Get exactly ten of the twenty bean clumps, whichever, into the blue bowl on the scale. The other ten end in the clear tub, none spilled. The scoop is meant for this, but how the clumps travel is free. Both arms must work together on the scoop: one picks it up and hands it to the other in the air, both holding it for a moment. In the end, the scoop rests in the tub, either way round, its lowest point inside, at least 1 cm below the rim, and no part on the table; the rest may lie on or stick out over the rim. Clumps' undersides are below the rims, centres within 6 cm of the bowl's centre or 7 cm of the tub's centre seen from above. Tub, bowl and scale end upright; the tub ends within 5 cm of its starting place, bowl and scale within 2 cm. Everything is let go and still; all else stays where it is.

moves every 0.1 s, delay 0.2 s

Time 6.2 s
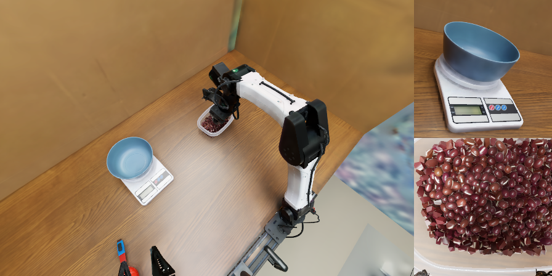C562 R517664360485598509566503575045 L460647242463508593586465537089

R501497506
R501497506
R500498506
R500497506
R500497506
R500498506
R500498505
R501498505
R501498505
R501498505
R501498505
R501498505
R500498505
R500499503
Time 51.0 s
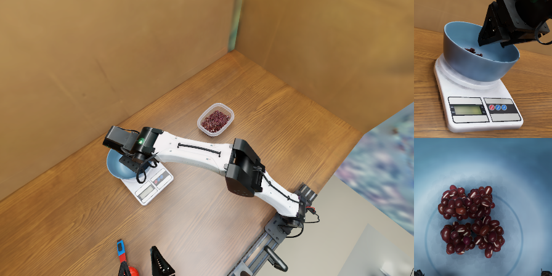C562 R439658317454585524547501588050 L460647242463508593586465537089

R536503519497501494500
R535501515497499495500
R537496513497498497500
R542493515497498497500
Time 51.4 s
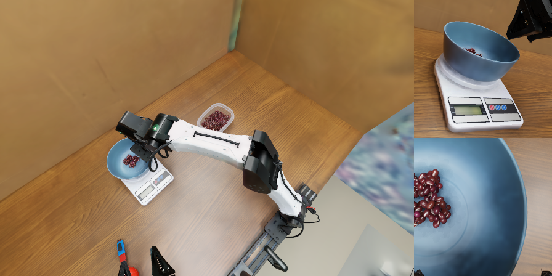C562 R449658325459588526552499585050 L460647242463508593586465537089

R532489513497498499500
R532490514497498499500
R536494512497498498500
R543497515496498496500
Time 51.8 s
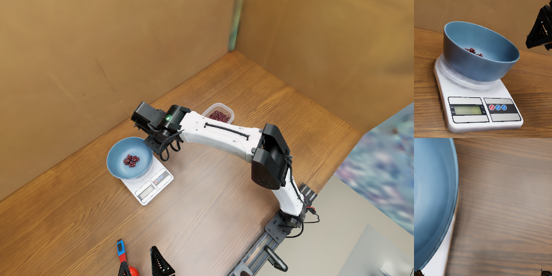C562 R460659332463590525554499584050 L460647242463508593586465537089

R534494511497498497500
R534494510497498498500
R536495510496498498500
R542496513495498497500
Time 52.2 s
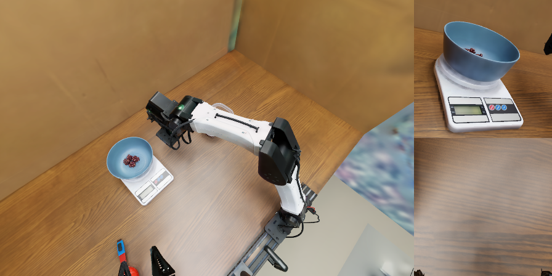C562 R469660338467592523556499583050 L460647242463508593586465537089

R534494510496498498500
R533495509497497498500
R535496508496497498500
R541497511496497497500
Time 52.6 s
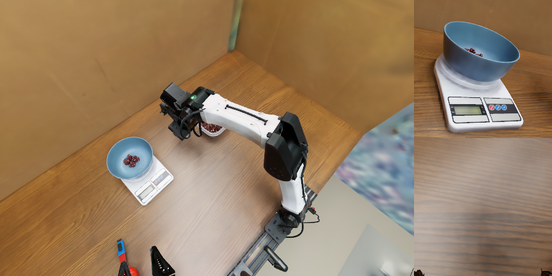C562 R479661345472593522559499581050 L460647242463508593586465537089

R534495508497498498500
R533495508497498498500
R535496508496497498500
R539496511495498498500
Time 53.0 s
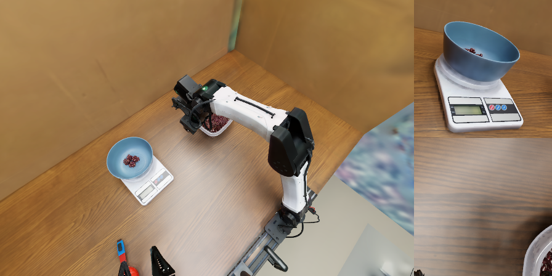C562 R490662351476595520560499580050 L460647242463508593586465537089

R532495508497498499500
R530496508497497499500
R532497508496497499500
R536497510496497498500
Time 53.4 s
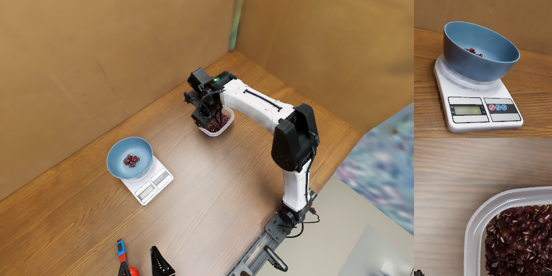C562 R501663357480596517562499578050 L460647242463508593586465537089

R529497510497498499500
R523497508497497499500
R518497506497497500500
R516498507497497500500
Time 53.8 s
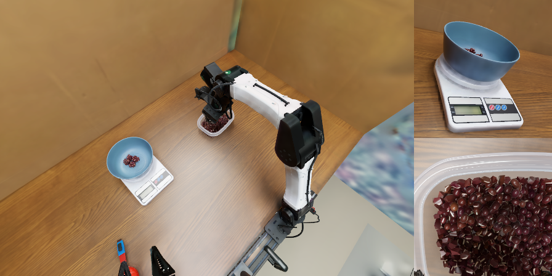C562 R511663362484598515563499577050 L460647242463508593586465537089

R515501506497498500500
R512502504497497500500
R510502502497497500500
R509502502497497501500
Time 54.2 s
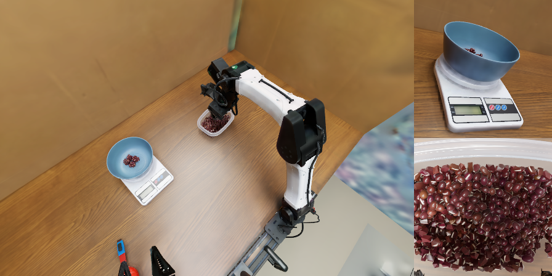C562 R516663365485598514564498577050 L460647242463508593586465537089

R508502501497498501500
R508502501497498501500
R508501501496498500500
R506501499496498501500
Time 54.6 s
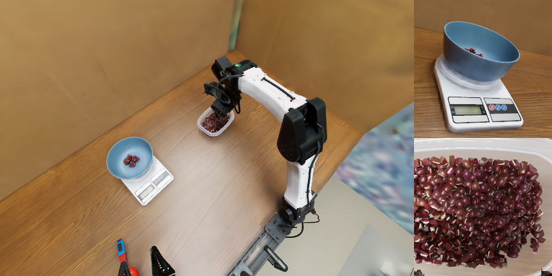C562 R519663366486598514564498577050 L460647242463508593586465537089

R503501499497498501500
R501501497498498501500
R500501496497498502500
R501501496497498501500
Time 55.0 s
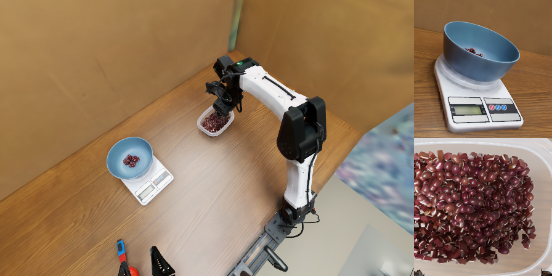C562 R521663367487598513564498577050 L460647242463508593586465537089

R501501496497498501500
R501501496498498502500
R500501496498498502500
R501501496497498501500
R501501496497498501500
R500501496498498502500
R501501496498498502500
R501501495497498501500
R501501495497498501500
R501501496498498502500
R501501496498498502500
R501501495497498501500
R501501495497498501500
R501501496498498502500
R501501496498498502500
R501501495497498501500
R501501495497498501500
R501501496498498502500
R501501496498498502500
R501501495497498501500
R501501495497498501500
R498511497493500498500
R495520498489503495500
R492529499487506493500
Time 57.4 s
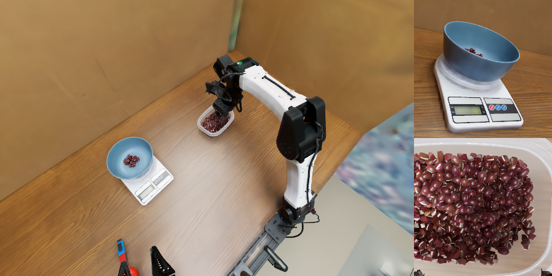C562 R521663367488599512564499577050 L460647242463508593586465537089

R493529498487507493500
R492519497491506495500
R493513497495504497500
R495511496497502499500
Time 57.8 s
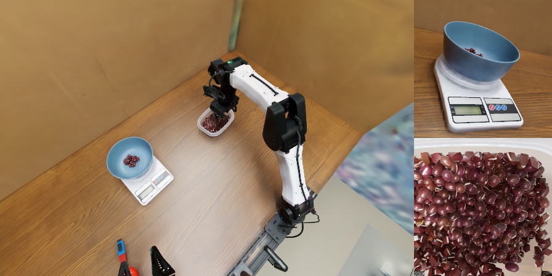C562 R519672369495600500568504573050 L460647242463508593586465537089

R497511495497501499500
R498512494497500498500
R498514494497500498500
R497514494497500499500
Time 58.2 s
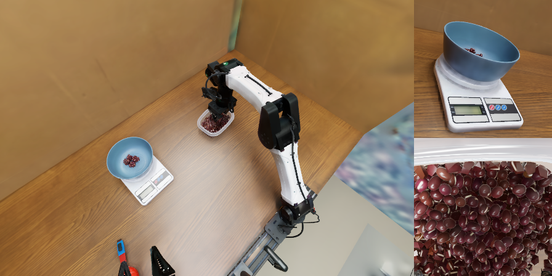C562 R518675369497600497571504571050 L460647242463508593586465537089

R498514493497500499500
R499515492496500498500
R500514490496500498500
R500513490495499498500
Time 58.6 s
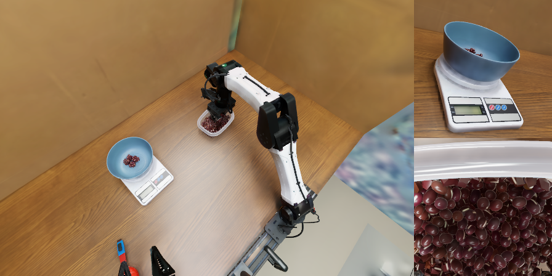C562 R517677370496600498571504570050 L460647242463508593586465537089

R501510490496499498500
R501510490496499498500
R501508490496499498500
R501508490496499498500
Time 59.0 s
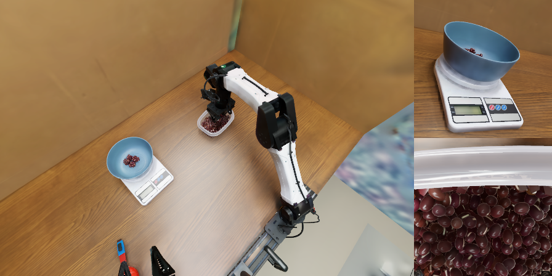C562 R517678370497600498571504570050 L460647242463508593586465537089

R501508490496499499500
R501508490496499499500
R501508490496499499500
R501508490496499499500
R501508490496499498500
R500506491497499499500
R500504493
R500504494
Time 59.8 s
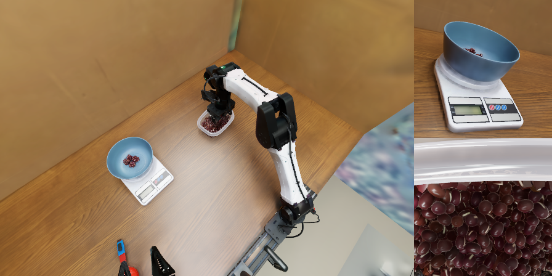C562 R517679369497600497571504570050 L460647242463508593586465537089

R500502495
R500502496
R500502496
R499501496
R499501496
R499501496
R500502496
R500502496
R499501497
R499500498
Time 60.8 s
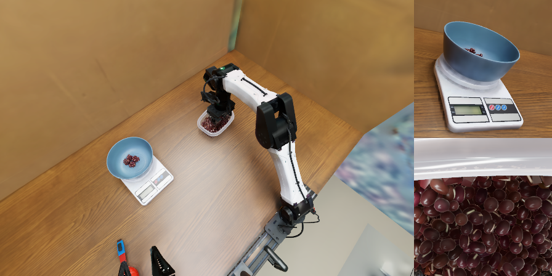C562 R518680368498600495571505570050 L460647242463508593586465537089

R499500498
R499500498
R500501496
R500503494
R500507494
R500507496
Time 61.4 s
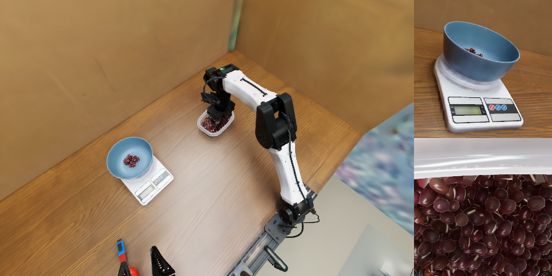C562 R518681368499600495571505570050 L460647242463508593586465537089

R501507497
R501506496
R502505496
R503507496
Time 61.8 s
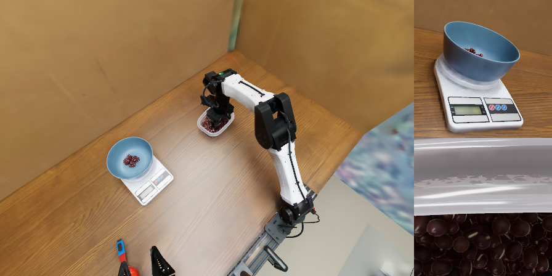C562 R517685368498600496570504571050 L460647242463508593586465537089

R503509496
R503511496
R504512496
R504511496
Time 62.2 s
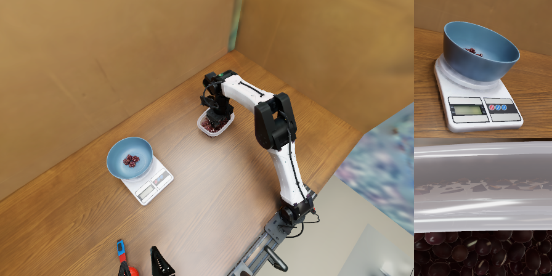C562 R517686368498600496570504571050 L460647242463508593586465537089

R504510496497501499500
R504510496497501499500
R504509496497501499500
R504509496497501499500
R504509496497501499500
R504509496497501499500
R504510496497501499500
R504510496497501499495
R504509496497501499495
R504509496498501499494
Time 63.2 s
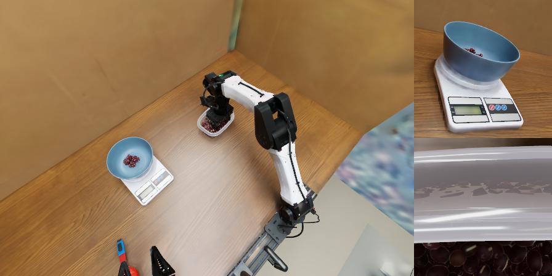C562 R517686368497600497570504571049 L460647242463508593586465537089

R504509497498501498494
R505509497498501498494
R506509498498501498494
R506509499498501498494
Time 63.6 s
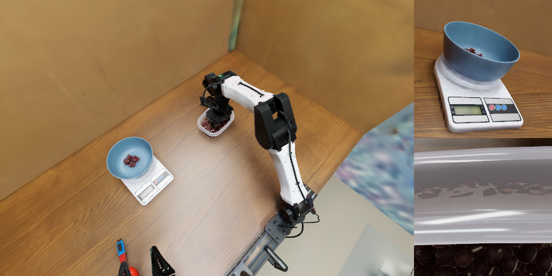C562 R516686367496600496570506571042 L460647242463508593586465537089

R506509499498501498494
R506509499499501498495
R507509499499501498507
R505501502499501497500
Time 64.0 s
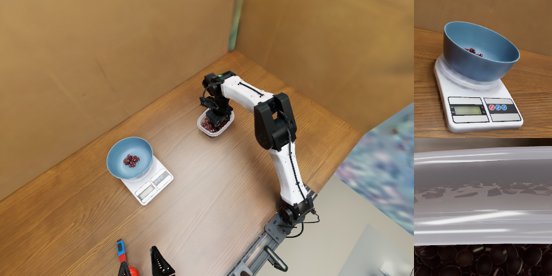C562 R516687367496600495570506571039 L460647242463508593586465537089

R503492504499501497500
R504472506
R505455506
R503447502507498504500
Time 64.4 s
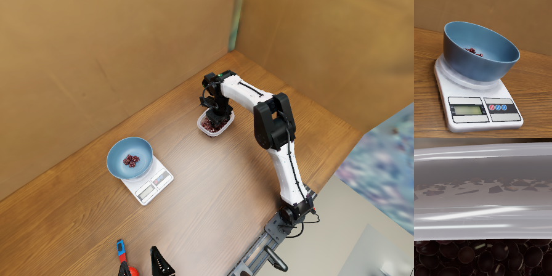C562 R517685366498600492570507571039 L460647242463508593586465537089

R501448499513496508500
R501449487516492511500
R499446481519489514500
R498459484514491510500
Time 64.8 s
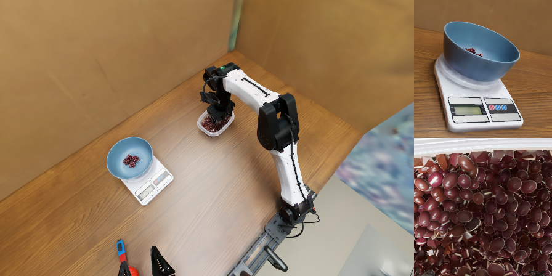C562 R517675365496600497570505572039 L460647242463508593586465537089

R499474489507493505500
R499488495503496502500
R500493497501497502500
R499490499502498502500
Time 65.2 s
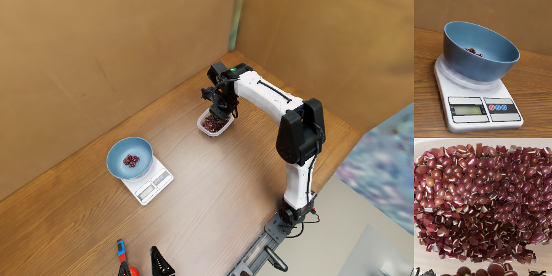C562 R517666361488599509564501577039 L460647242463508593586465537089

R499489499502498502500
R499489499502498502500
R499489499502498502500
R499489499502498502500
R499489499502498502500
R499490499502498502500
R499490499502499502500
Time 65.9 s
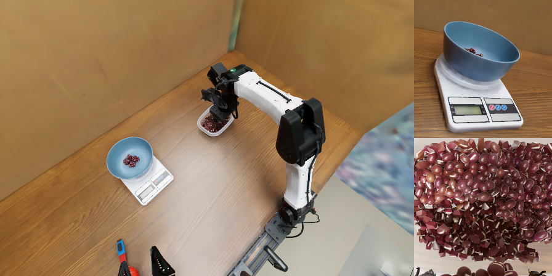C562 R517666361488599509564501577039 L460647242463508593586465537089

R499492499
R499495499
R499496499
R499496499
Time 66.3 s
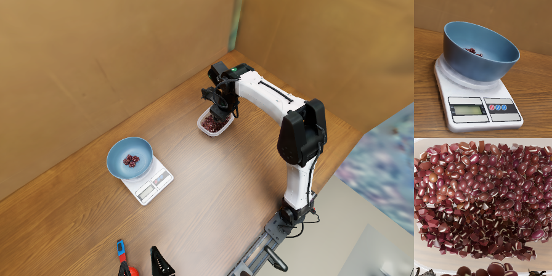C562 R517664361487599510563500578039 L460647242463508593586465537089

R499496499
R499496499
R499496499
R499496499
R500497499
R500498499
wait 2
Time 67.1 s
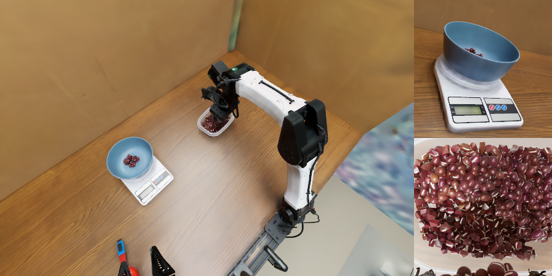C562 R517664361486598511563500578039 L460647242463508593586465537089

hold
R487498493501499503500
R473497486502498504500
R462495480503498506500
R471496484502500505500
R473496485501502505500
R472497486502502505500
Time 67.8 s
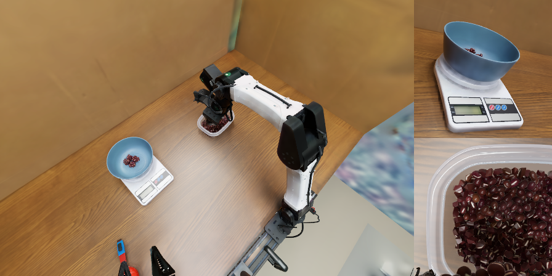C562 R508663356482597513558500581039 L460647242463508593586465537089

R465497482502501505500
R474498485501502504500
R474497487502503504500
R471496488502503505500
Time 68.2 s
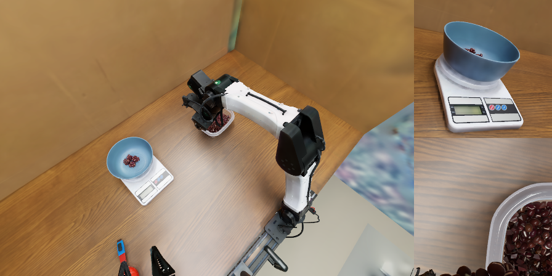C562 R497661351476596515555501583039 L460647242463508593586465537089

R465495483503502505500
R474496488502503504500
R473496490503503504500
R470495492504504505500
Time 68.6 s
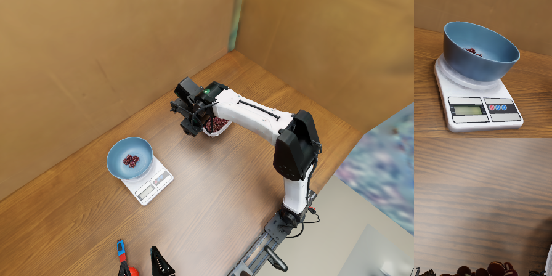C562 R486660344470594516553502585039 L460647242463508593586465537089

R463495489504503505500
R471497493503503504500
R469497496504504504500
R466500497504504504500
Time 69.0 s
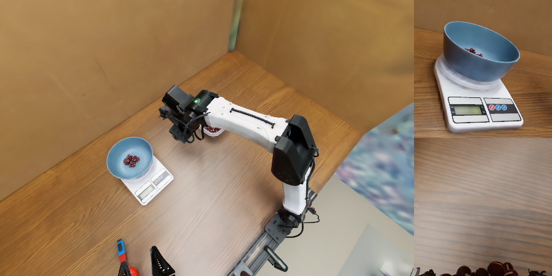C562 R476658338464592518551503586039 L460647242463508593586465537089

R459500492505503505500
R467504495504503503500
R468505496503504502500
R465504497504504503500
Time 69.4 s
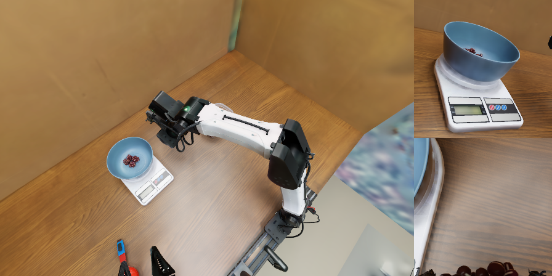C562 R466655333458588520549503587039 L460647242463508593586465537089

R458503493505503504500
R467505495504503503500
R467505495504504503500
R465505497504504504500
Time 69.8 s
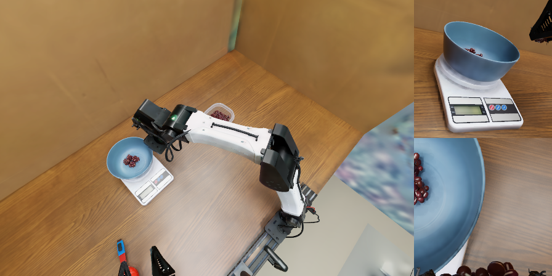C562 R455654327454586522546502589039 L460647242463508593586465537089

R458503493505504505500
R467506495503503503500
R467512496503504503500
R464517497504504504500
